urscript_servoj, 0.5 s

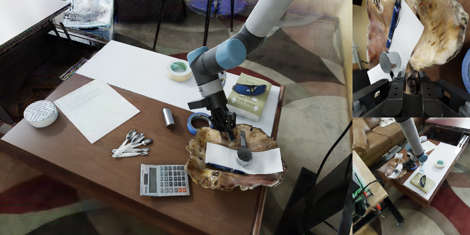R joints -188 1 71 -116 -80 -81, 457 116 45, -68 27 -68, 64 -24 -73, 17. Camera 337 610 691, 37 -53 -76, -81 -59 3
servoj([-3.2786, 0.0241, 1.2397, -2.0233, -1.3986, -1.4170])
rq_move(203)

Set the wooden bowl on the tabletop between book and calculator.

servoj([-3.2797, 0.0235, 1.2408, -2.0257, -1.3978, -1.4166])
rq_move(255)
